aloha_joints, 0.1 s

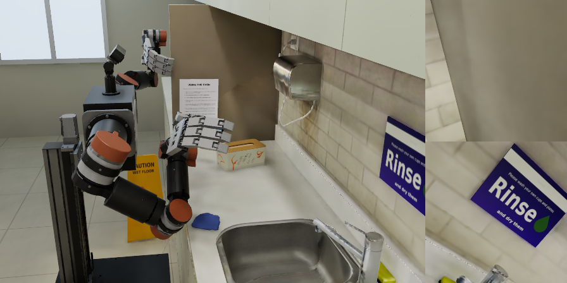R joints 148 -89 30 107 -100 -115 -101, 380 -481 388, 95 -1 -30, 1 100 0, 133, tips -101 -37 149, -159 -194 132, -128 -210 131, -101 -230 127. L joints -148 -19 -123 86 -157 -120 -94, 266 547 434, 98 5 -19, 10 -96 25, 145, tips -104 35 147, -157 205 127, -127 222 126, -95 235 127. Camera 173 -1768 840, 13 93 -34, 99 -14 0
[-2.582, -0.326, -2.139, 1.505, -2.735, -2.090, -1.639, 1.00, -0.104, 0.035, 0.147, -0.157, 0.205, 0.127, -0.127, 0.222, 0.126, -0.095, 0.235, 0.127, 2.579, -1.545, 0.529, 1.863, -1.742, -2.002, -1.754, 0.93, -0.101, -0.037, 0.149, -0.159, -0.194, 0.132, -0.128, -0.210, 0.131, -0.101, -0.230, 0.127]

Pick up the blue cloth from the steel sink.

[-2.677, -0.280, -2.123, 1.613, -2.712, -2.085, -1.543, 1.00, -0.105, 0.035, 0.147, -0.157, 0.205, 0.127, -0.127, 0.222, 0.126, -0.095, 0.235, 0.127, 2.408, -1.379, 0.550, 1.875, -1.774, -1.968, -1.518, 0.90, -0.101, -0.037, 0.149, -0.157, -0.192, 0.133, -0.127, -0.208, 0.131, -0.100, -0.229, 0.128]
